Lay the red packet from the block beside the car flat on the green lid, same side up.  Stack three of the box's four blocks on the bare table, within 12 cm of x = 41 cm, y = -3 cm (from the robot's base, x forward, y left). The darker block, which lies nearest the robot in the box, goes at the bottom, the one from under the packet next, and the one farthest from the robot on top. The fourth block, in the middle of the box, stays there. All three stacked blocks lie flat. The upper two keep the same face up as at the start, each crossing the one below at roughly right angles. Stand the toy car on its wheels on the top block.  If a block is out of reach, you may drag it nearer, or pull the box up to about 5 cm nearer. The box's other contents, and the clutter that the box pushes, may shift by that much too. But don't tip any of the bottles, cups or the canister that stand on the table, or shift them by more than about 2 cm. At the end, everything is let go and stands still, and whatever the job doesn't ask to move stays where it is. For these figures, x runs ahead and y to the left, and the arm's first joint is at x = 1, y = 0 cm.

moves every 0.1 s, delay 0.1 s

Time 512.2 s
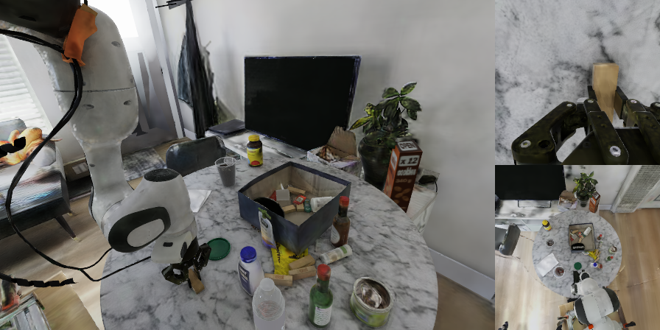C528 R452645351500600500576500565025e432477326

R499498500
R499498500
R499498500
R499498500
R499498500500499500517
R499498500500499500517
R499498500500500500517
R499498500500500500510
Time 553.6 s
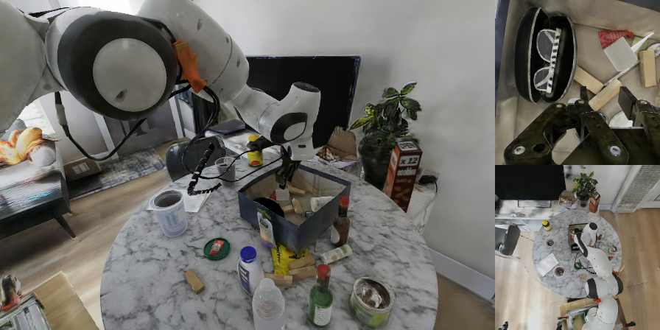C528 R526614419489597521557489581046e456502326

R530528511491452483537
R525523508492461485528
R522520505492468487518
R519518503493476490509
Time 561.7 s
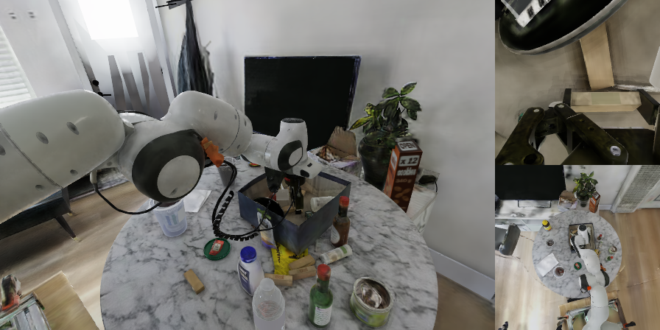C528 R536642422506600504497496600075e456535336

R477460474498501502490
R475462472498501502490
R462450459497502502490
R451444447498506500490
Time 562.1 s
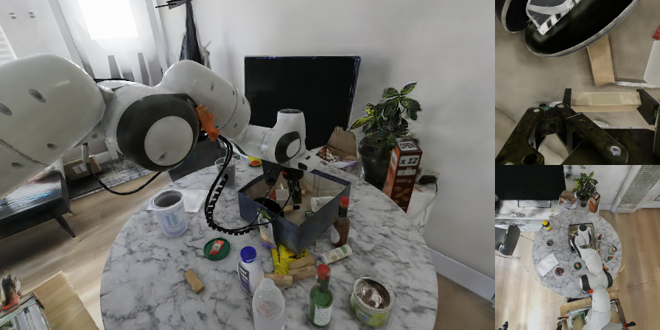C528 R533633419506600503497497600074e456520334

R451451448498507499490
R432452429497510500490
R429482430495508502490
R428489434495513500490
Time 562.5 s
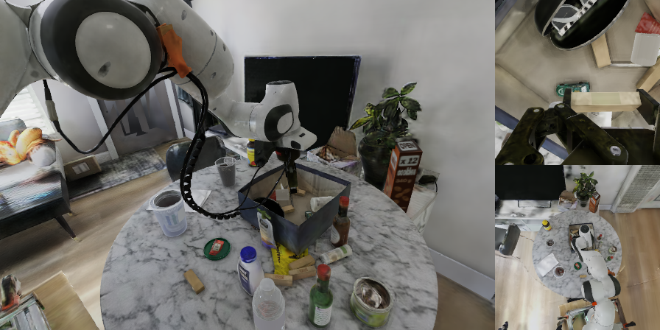C528 R529610411512599507505492600074e450495327

R432489440496519498490
R444476457500522493490
R450461468501523490490
R448461470501523490490
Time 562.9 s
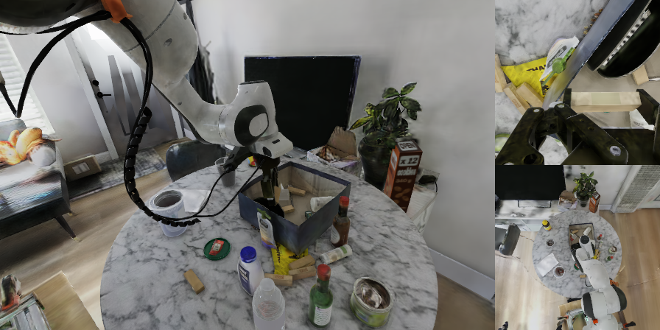C528 R512608393514599501525496597074e438477320

R444466469501523490490
R444477467501524490490
R446485467501524490490
R447493467500524490490
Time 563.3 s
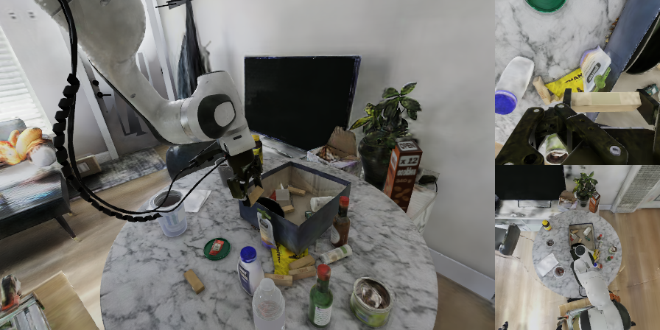C528 R496600382521598495549494587074e425465313

R449498467500523490490
R450504469500522491490
R452509469500520491490
R455518471499518491490
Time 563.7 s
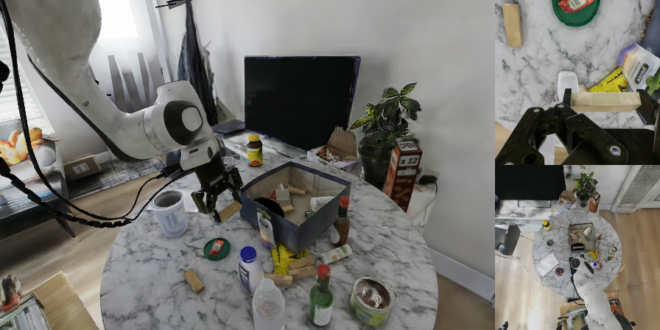C528 R479603368526596487570491571075e417460306

R458525474499516492490
R463536478498513493490
R467546483497510494490
R476553491497505497490
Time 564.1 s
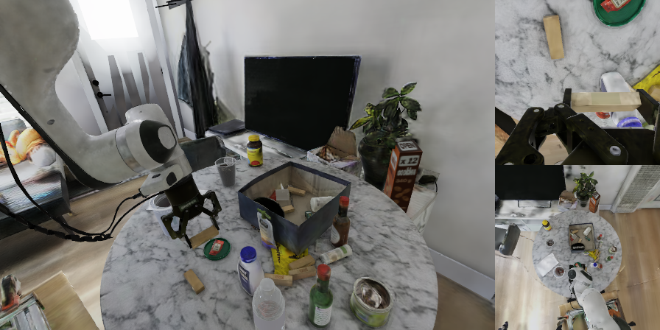C528 R463612354528594478581489557075e414459306

R483560497496500499490
R492557502496496501490e509534562
R499551506496493502490e505535560
R503535507495491502490
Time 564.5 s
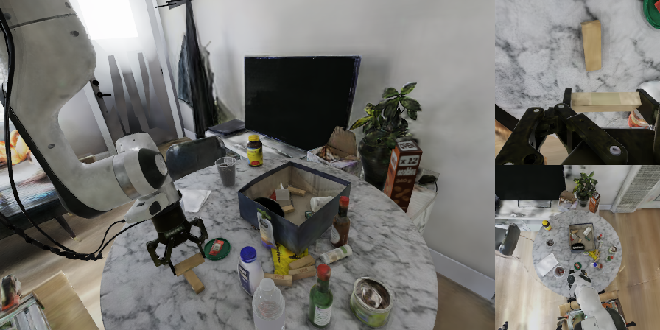C528 R454626346526593473584493554075e416463315

R504521508495490502490
R508511515497491501490
R512505519499492500490
R513503521500493499490
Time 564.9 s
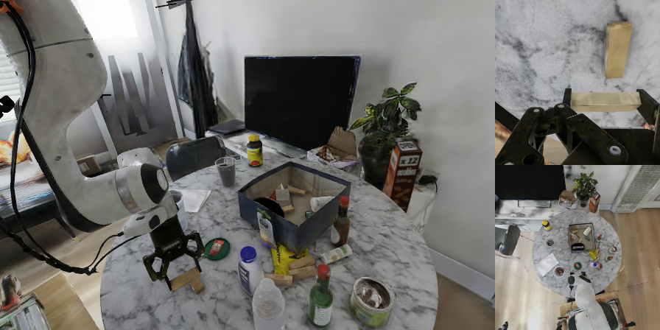C528 R452633342524592469582498557075e416467321

R513503521500494499490
R512503522500494499490
R512503522500494499490
R511503520500495499490
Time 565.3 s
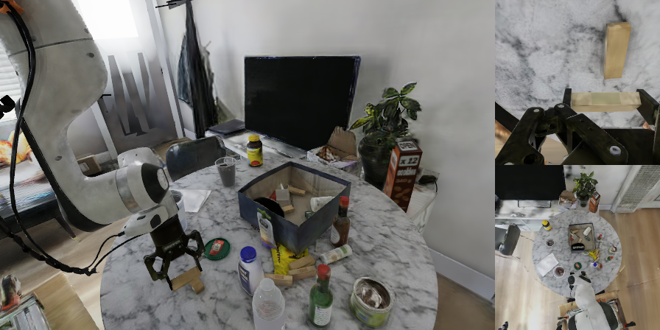C528 R452632343524592470581498559075e416467322

R509504515500497499490
R506504509
R503503504
hold
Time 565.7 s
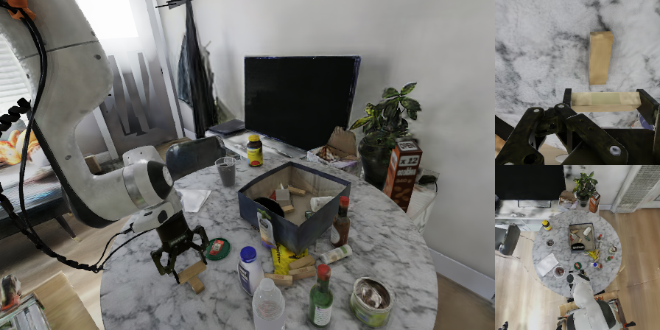C528 R455633347526592471578497562074e416469324

hold
R498498499
R498497499
R498497499
R498497499
R498497499
R499497498
R499497498
R499497498
R497503502
R494509505
R493514507
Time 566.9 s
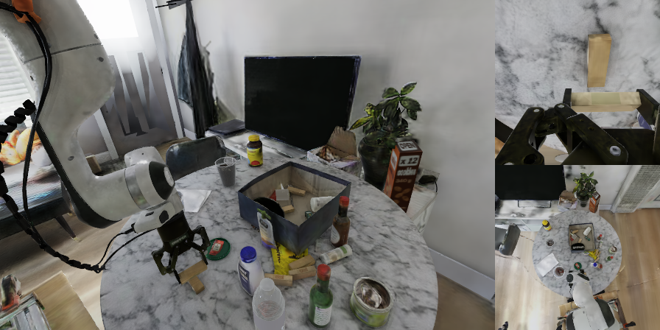C528 R455634348526592471578497562074e416470325

R493518508e488516525
R496522508e485519530
R498524508
R502523506
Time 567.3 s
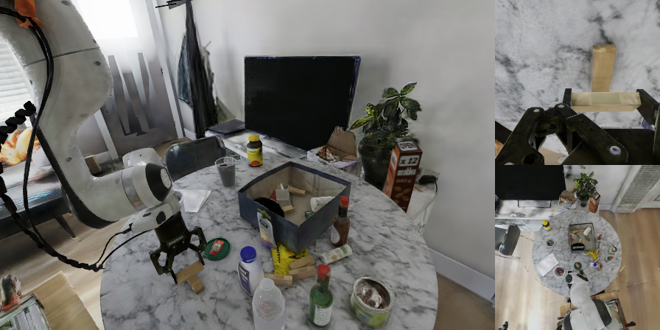C528 R452636349525592471579498561074e414471328

R506521505
R508516503e487517523
R507512502e485514519
R506509503
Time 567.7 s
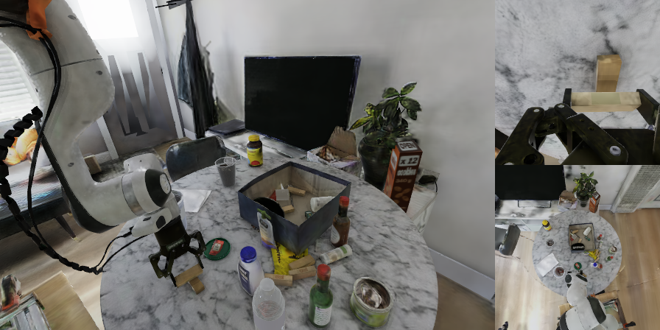C528 R451639349525592470580498561074e412474332

R504508502
R505508501
R506507501
R506507501
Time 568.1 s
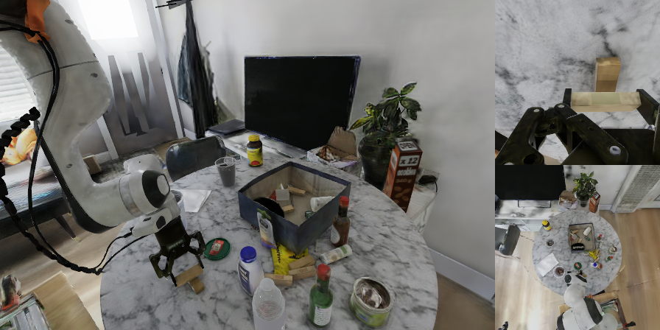C528 R451640350526592470579498561074e409475334

R505507501
R504506501
R503505501
R503503502
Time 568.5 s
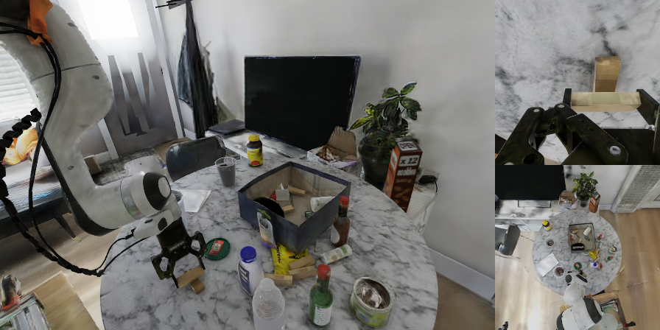C528 R452641349526592471579498561074e409476335

R502501503
R502500502
hold
hold
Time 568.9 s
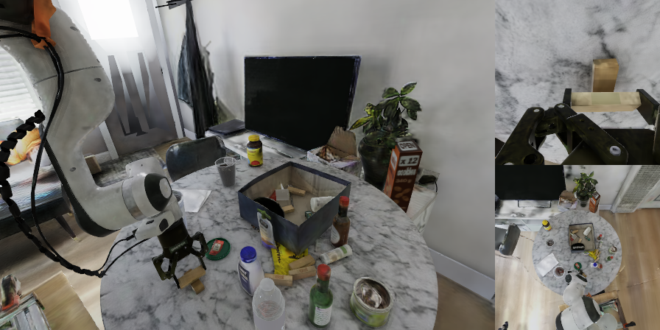C528 R452642350526592471579497562074e408477336

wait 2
R500500500
R500501500
hold
Re490503504
R500501500500500500514e490503504
R499501500500499500514
R497501499500499500514
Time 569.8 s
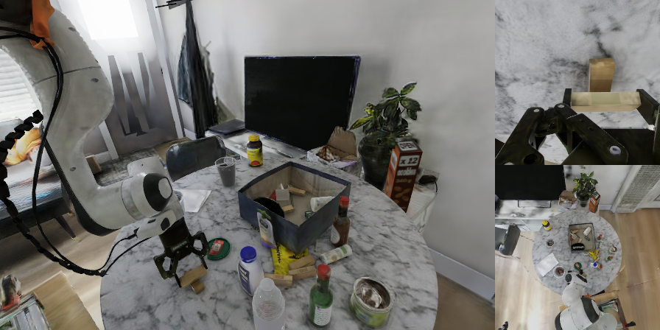C528 R453642351526592471579497562077e407477336

R498501498500500500508
R500500498
hold
hold
